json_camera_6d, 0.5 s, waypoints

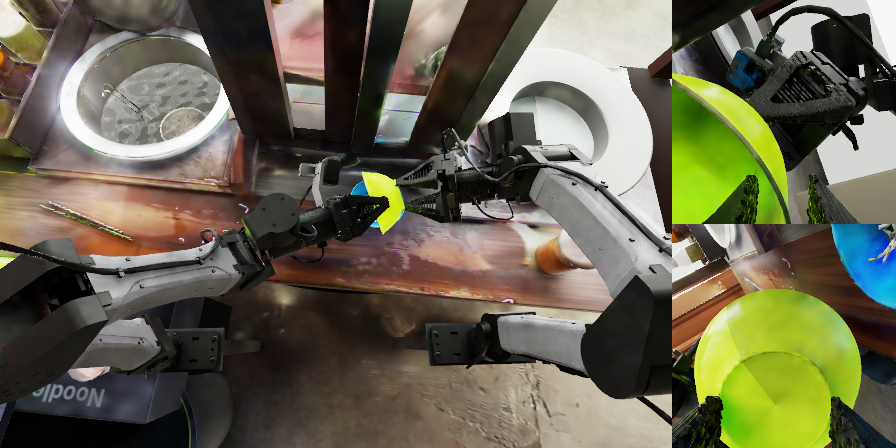R 124 -53 608, -92 9 39, 34 71 62, 54. L 72 -34 568, 92 -33 23, 26 6 -96, 27. Camera 730, 2 -33 -94
{"right": {"position": [0.124, -0.053, 0.608], "rotation": [0.220, -0.696, 0.683, 0.338, 0.711, 0.616], "gripper": 0.054}, "left": {"position": [0.072, -0.034, 0.568], "rotation": [-0.301, -0.944, -0.137, 0.260, 0.057, -0.964], "gripper": 0.027}}

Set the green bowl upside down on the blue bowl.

{"right": {"position": [0.126, -0.055, 0.608], "rotation": [0.229, -0.685, 0.691, 0.333, 0.722, 0.606], "gripper": 0.014}, "left": {"position": [0.062, -0.030, 0.567], "rotation": [-0.304, -0.943, -0.134, 0.254, 0.055, -0.966], "gripper": 0.028}}
